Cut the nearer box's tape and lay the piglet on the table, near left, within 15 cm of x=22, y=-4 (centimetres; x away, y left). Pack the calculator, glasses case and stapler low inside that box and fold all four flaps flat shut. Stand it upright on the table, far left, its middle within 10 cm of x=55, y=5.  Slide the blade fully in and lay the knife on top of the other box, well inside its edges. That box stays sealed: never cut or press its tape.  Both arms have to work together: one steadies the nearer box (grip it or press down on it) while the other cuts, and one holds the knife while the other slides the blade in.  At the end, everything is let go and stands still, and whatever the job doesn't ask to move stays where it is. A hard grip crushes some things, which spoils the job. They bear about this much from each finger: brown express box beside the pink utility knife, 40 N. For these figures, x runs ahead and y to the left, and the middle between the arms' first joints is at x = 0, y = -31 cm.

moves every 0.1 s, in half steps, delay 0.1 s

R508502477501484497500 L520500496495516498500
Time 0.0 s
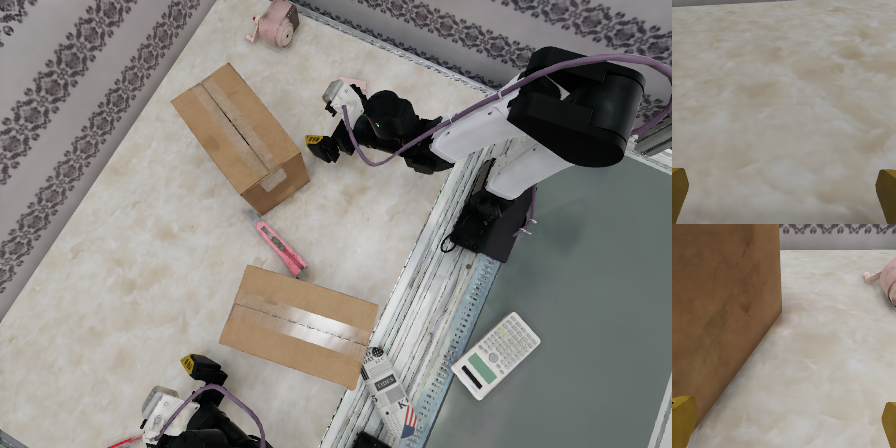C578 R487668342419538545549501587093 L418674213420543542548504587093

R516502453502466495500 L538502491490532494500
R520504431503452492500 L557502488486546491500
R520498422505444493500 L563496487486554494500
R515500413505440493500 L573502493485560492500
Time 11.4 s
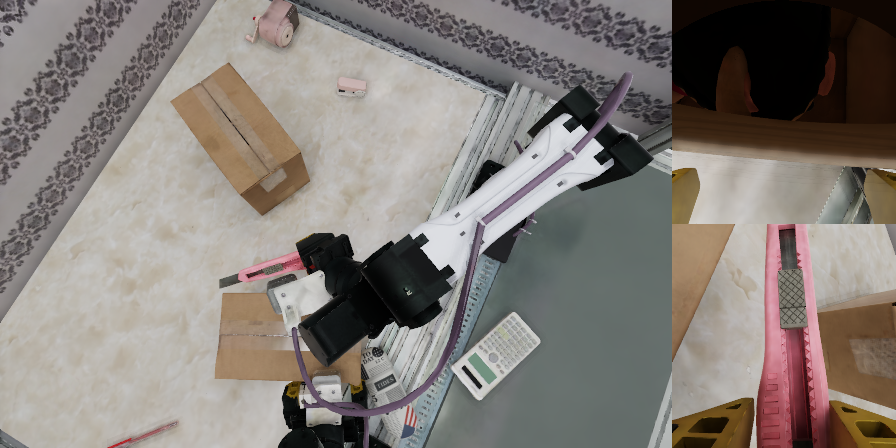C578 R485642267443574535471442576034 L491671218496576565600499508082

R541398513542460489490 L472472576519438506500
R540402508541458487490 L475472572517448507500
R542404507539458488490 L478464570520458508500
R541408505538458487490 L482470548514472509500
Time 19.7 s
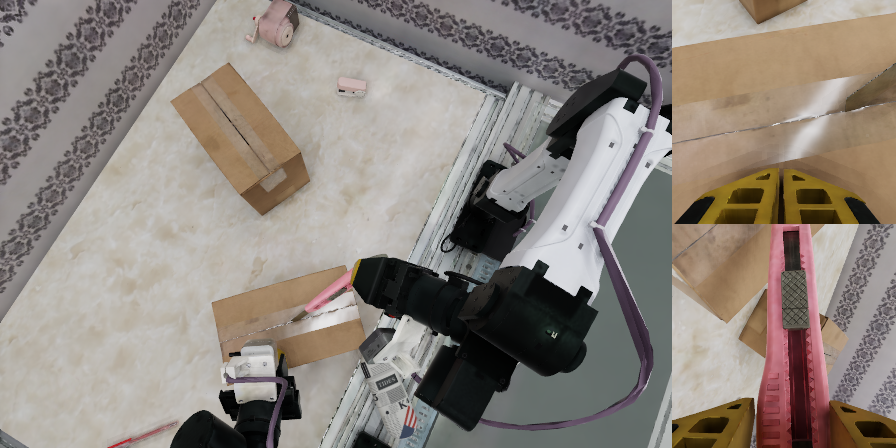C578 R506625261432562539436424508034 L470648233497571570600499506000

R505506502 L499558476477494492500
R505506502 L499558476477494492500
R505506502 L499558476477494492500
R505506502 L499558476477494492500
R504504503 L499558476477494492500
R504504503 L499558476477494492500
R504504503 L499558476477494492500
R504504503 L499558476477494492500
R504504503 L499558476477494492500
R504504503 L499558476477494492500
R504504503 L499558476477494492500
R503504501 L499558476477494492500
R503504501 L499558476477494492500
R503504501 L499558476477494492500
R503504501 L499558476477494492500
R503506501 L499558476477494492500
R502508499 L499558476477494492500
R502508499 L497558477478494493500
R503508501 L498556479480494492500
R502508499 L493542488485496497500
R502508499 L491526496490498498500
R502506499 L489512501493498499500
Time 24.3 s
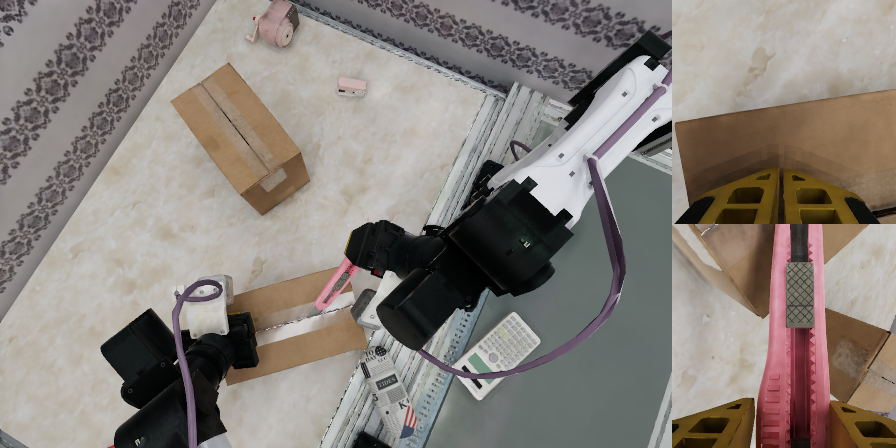C578 R506632269447582521422443525034 L459649244510590543598484512000

R485452488493504517490 L488542499487498500500
R483446489493504517490 L488542499487498500500
R484442486491504518490 L488542499487498500500
R483440484492504520490 L488542499487498500500
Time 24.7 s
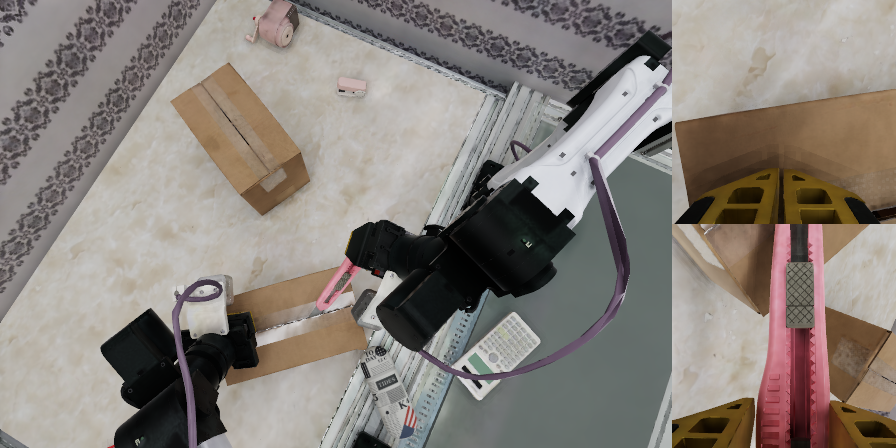C578 R507631268448583521421444524034 L459649244510590543598484512000

R481444485491506521490 L488542499487498500500
R478444484492506523490 L488542499487498500500
R475442484491506525490 L488542499487498500500
R474440480489506526490 L488542499487498500500
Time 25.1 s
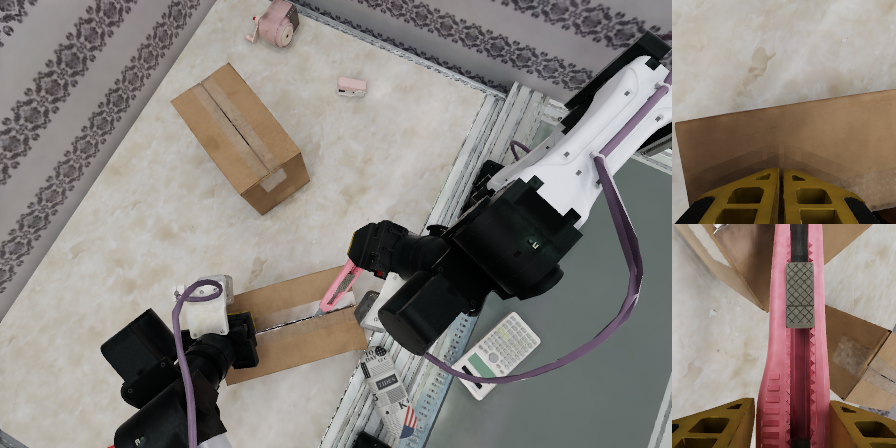C578 R508630268450584521419446523034 L459649244510590543598484512000

R473438478489506526490 L488542499488498499500
R469440480487506527490 L488542499487498500500
R468444483488508529490 L488542499487498500500
R467446484486508530490 L488542499487498500500
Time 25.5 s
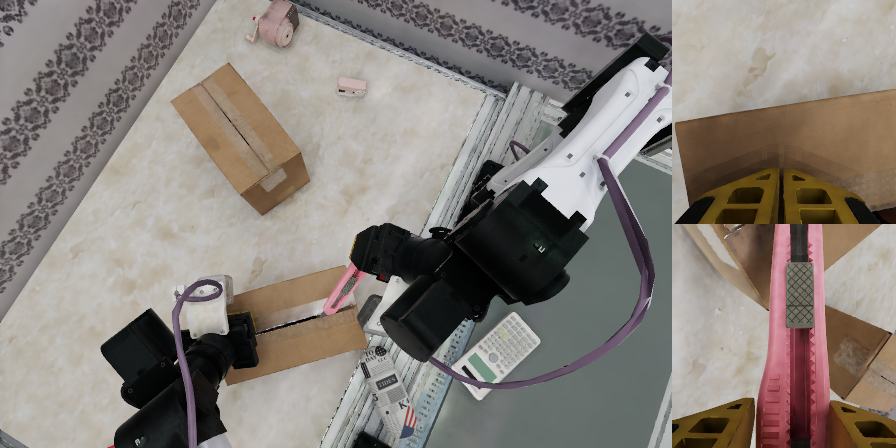C578 R509629267451585520418447522034 L459649244510590543598484512000

R466446486489508531490 L488542499487498500500
R466446486489508531490 L488542499487498500500
R466446486489508531490 L488542499487498500500
R467448488488508529490 L490542498487498500500
